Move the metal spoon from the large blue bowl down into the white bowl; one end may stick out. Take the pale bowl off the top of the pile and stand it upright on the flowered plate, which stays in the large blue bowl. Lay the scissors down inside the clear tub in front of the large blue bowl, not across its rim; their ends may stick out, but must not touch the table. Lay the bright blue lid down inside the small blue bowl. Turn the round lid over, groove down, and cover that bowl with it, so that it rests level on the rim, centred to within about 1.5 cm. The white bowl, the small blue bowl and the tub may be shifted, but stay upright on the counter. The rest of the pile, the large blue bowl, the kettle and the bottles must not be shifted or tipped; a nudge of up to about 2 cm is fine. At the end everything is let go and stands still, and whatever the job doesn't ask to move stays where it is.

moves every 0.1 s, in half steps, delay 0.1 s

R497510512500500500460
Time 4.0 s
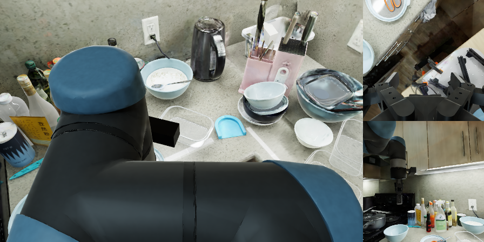C549 R485610291502600501595499470085

R494522526502500500460
R486546555502500500460
R477568580504500500490
R469596610504498500460
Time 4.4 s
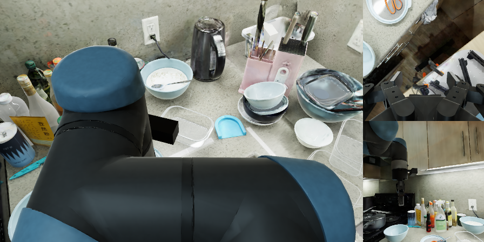C549 R484612295502600502595499470060

R461616633506498498471
R456632649506498498485
R455640659506498498486
R453644664506498498494
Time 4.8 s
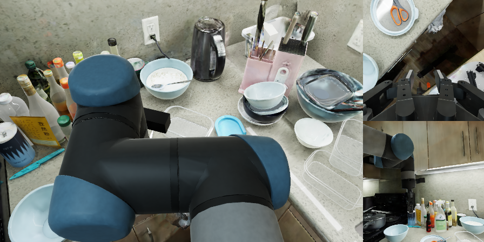C549 R480625312502600505596499471032

R453648666506498500500
R453648666506498500500
R453646666508498499500
R454636655508500499500
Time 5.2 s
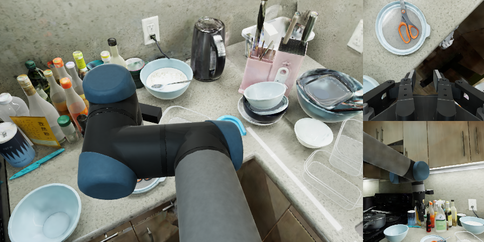C549 R474642332503600508596500472031

R458626645508500497500
R462610625
R469594606
R475574582
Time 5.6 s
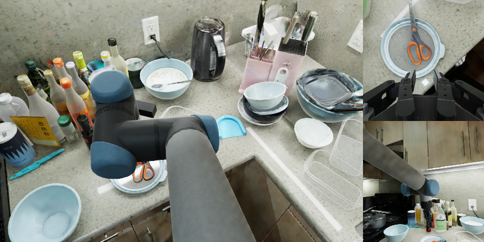C549 R470656349503599511596500472031

R482558561502498500500
R487538539
R492524523
R495514510
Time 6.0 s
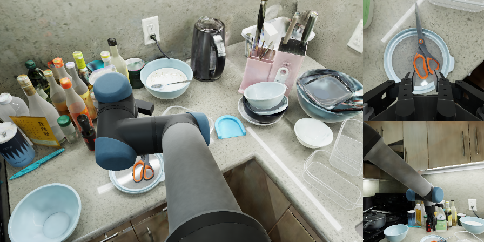C549 R468662356503599512596500472031

R496508504
R498506502
R498504500
hold
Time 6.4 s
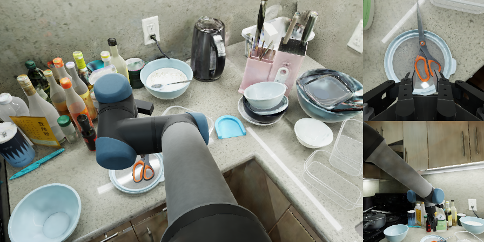C549 R467663357503599512596500473031

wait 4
R503512512
R506524526500496500500
R514550553500490500500
R519572577500486500500
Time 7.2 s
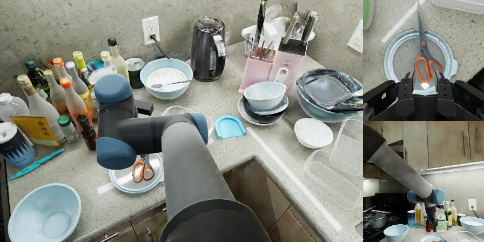C549 R467665359503599512596500474031

R521588581500486500500
R519598577500488500500
R516594557500492500500
R513588541
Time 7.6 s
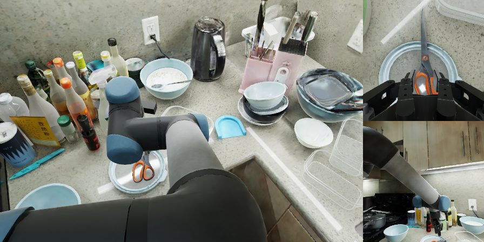C549 R469674367503599512598500479031

R510574525
R507562518
R507542510
R506528506
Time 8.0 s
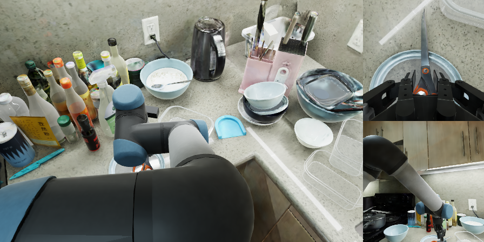C549 R470684371502599512598500481031

R506516504
R504510502
R504506500
R504504500
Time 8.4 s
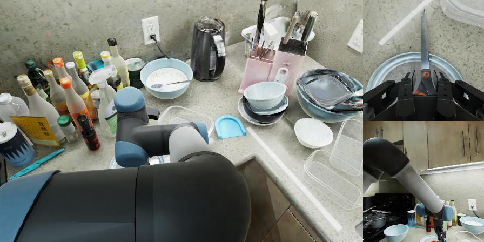C549 R470686371502599512598500481031

R504502498
hold
hold
hold
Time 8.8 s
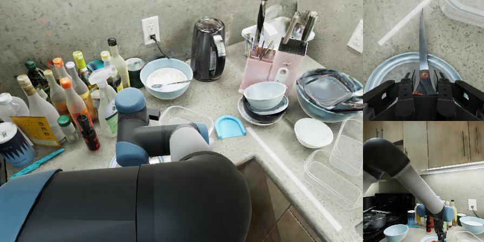C549 R470686371502599512598500480031

hold
hold
hold
R498498502500500500469
R498496502500500500469
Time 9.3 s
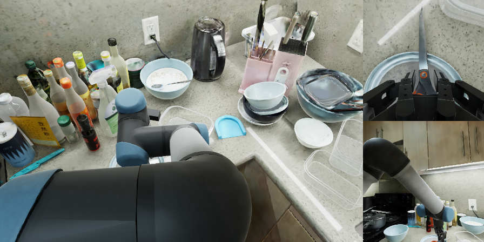C549 R471687371502599511598500480031

R498496502500500500469
hold
R498498502502500500479
R498498502502500500478
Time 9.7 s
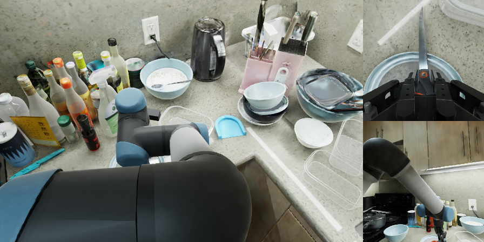C549 R471686371502599512598500480022

R498498500502500500478
hold
hold
hold
R500486496
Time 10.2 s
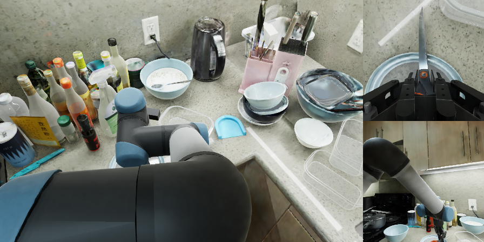C549 R470686371502599512598500480022

R500470494
R499436488
R499404482
R518382503502480502490
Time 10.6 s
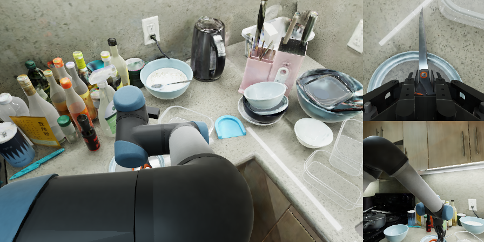C549 R470681370502599512598500480022

R538366524504462504490
R564384556508438505490
R586404582513420507490
R595430596515408507490
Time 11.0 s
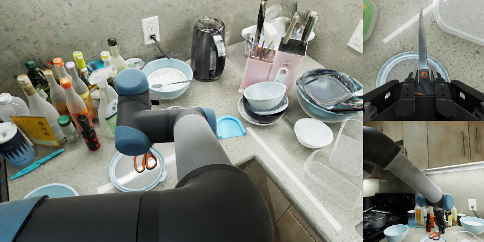C549 R475667373498599515600502498022

R595452604517402507490
R587470600517398509490
R579486597517398509490
R572496593517398509490
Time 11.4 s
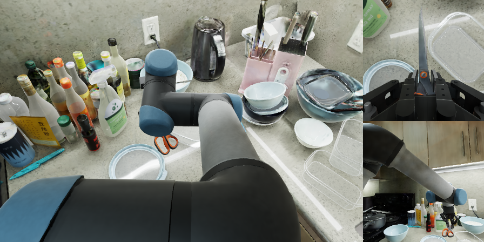C549 R485661385488598519592504538022

R566502590517398509490
R560504582517406509490
R555506574515412507490
R548508563513426507490
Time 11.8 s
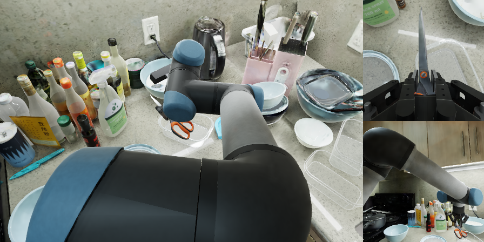C549 R492661396477596518569503572022

R542508553510436505490
R533508542506452506490
R526506532504462504490
R519506521502476502490
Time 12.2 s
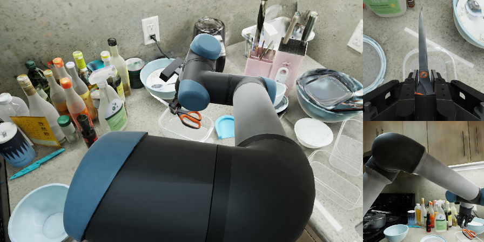C549 R496661402471594516548500588022

R513506513502486502490
R511506507500492502490
R506506506
R506506504
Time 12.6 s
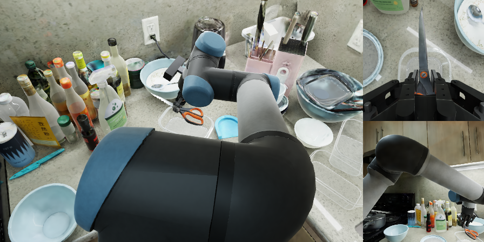C549 R497661403469594515543500590022

R506506504
R504506502
R504504502
hold
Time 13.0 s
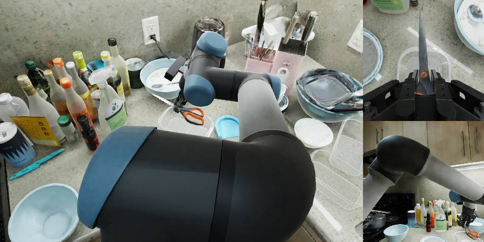C549 R498661403469594514542500591022

hold
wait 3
R498514496
R497530492500504500490
R497560486
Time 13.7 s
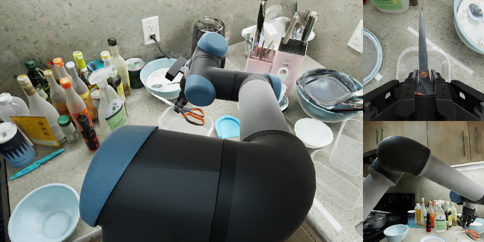C549 R498662403469594514542500591022

R497586482500508500490
R499594482500506500490
R499594484500506498490
R499578488
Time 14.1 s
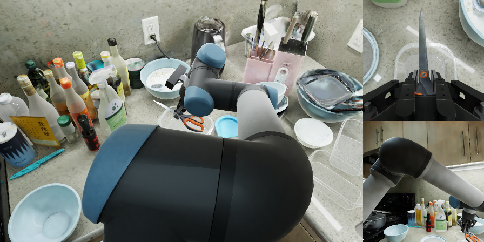C549 R498671402469594515545500589022

R499564490
R498544494
R498530494
R498518496
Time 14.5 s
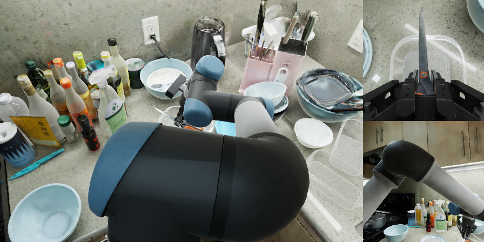C549 R498678401470594516546500589022

R496512496
R496508496
R496506496
R496504496
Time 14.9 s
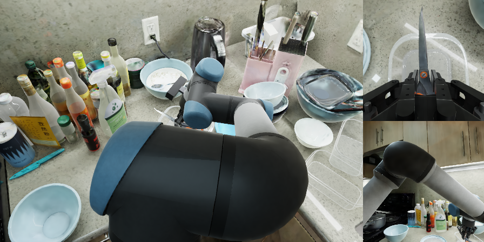C549 R498679401470594516546500589022

R498502498
hold
hold
hold
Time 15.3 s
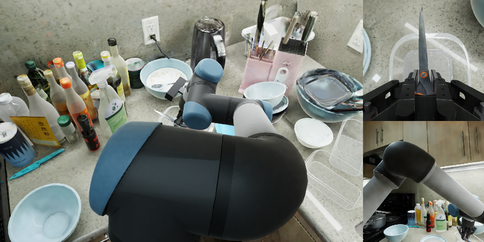C549 R498680401470594515546500589022

hold
R500498500500500502514
R500498500500500502511
R500498500500500502511
R500498500500500500511
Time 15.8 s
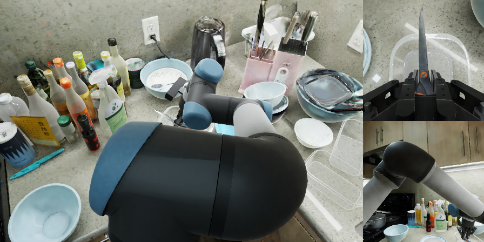C549 R498680401470594515546500589023

R502500500500500500510
hold
hold
hold
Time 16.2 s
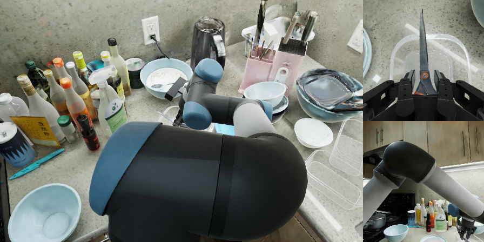C549 R498680401470594515546500589033

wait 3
R500482500
R500466500
R500426502
R500390506
R507368544508494501500
R514358581512488505500
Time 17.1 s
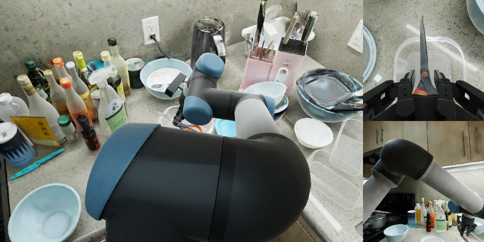C549 R498671401470594515546501589033

R521384629521480509500
R527412667527474510500
R528442679527472512500
R530462678527472512500
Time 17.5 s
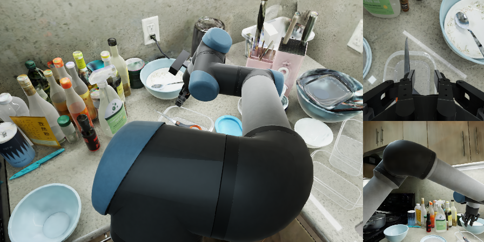C549 R501658417465591520538494592033

R527476659525476510500
R523484639521478509500
R517490607517484507500
R512492583512486505500
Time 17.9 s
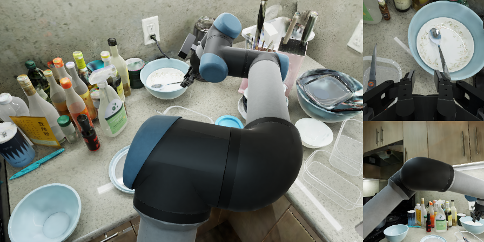C549 R504655435459588525529487595033

R508496554508492503500
R504498532506494502500
R501500518
R501500510
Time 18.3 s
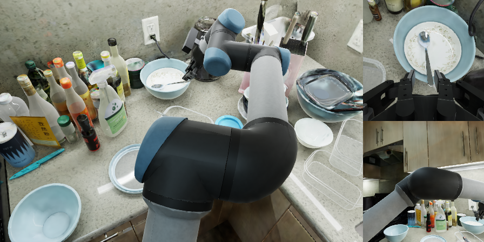C549 R505655441457586526526484595033

R500500506
hold
hold
hold
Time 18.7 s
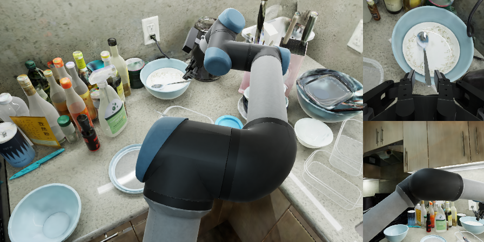C549 R505655442457586527525483595033

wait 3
R492514505496500498500
R487530511494500494500
R476554524489498491500
R464576532485498487500
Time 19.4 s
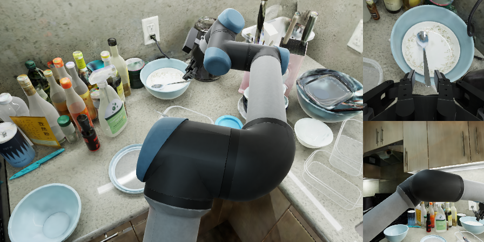C549 R504657443458587525525484596033

R460584533487498487500
R460584529489498489500
R465572520493498492500
R471560516
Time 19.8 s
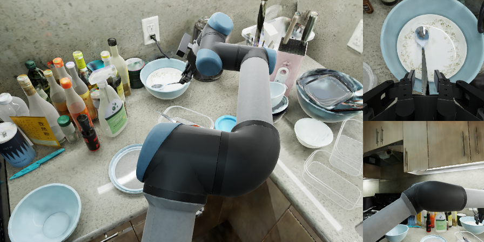C549 R500666447462590520524488596033

R479540509
R484526505
R488514503
R492506503
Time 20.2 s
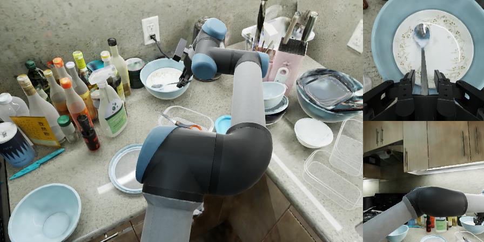C549 R499671448463591520523489597033

R494504500
R494502500
R494502500
R496502500
hold
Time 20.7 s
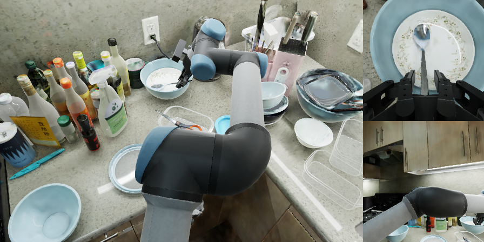C549 R498672448463591519523489597033

hold
hold
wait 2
R502498500500500500467
R502498500500500500467
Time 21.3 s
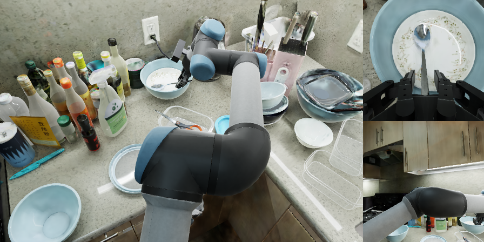C549 R498672448463591519523489597033

R502498500500500500467
hold
R500498500500500500478
R500498500500500500488
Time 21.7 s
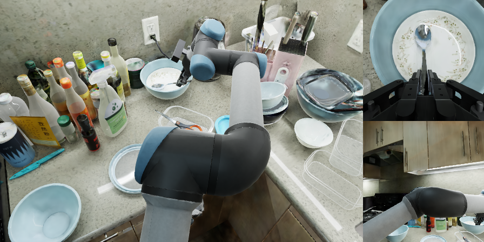C549 R498672448463591519523489597012

R500498500500500500488
R502482496500500500488
R501464492
R503426482
R502390474
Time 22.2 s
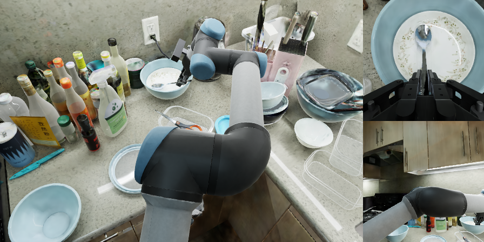C549 R498670448463591519523489597012

R517358451500508500490
R531338430500518500490
R563362396498538500490
R591392368498556500490
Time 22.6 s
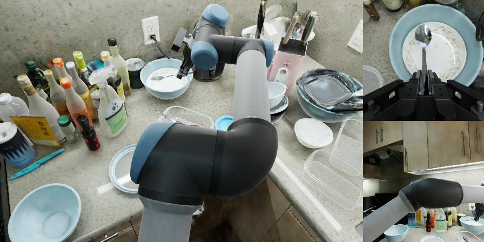C549 R500653442464591521527489596012

R616430346496572498490
R631456331496582498490
R638474322496588498490
R642482318496590498490
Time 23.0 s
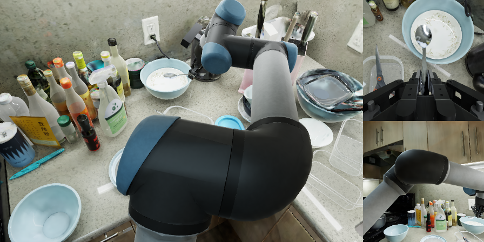C549 R514645424472592529554491584012

R644488318496592498490
R646490316496592498490
R650492321496594498490
R655492325496596498490
